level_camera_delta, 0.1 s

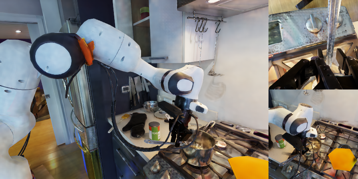R 159 389 525, -25 97 -7, -29 0 96, 30. Camera 555, -2 24 97, 100 7 0

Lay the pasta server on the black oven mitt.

R501500500500500500470
